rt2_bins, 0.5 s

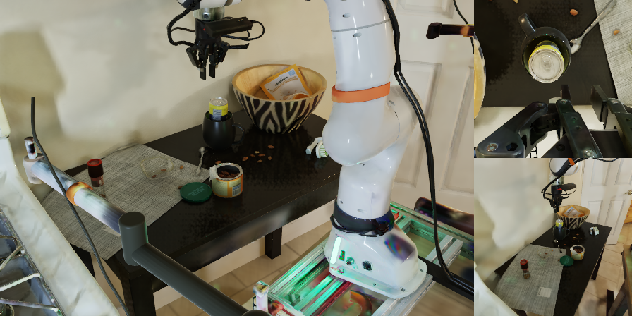R 621 -134 253, 2 4 -100, 16 99 4, 28. Camera -450 852 845, 59 -61 -52, -72 -69 0

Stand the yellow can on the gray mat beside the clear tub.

0 121 113 68 122 133 127 1
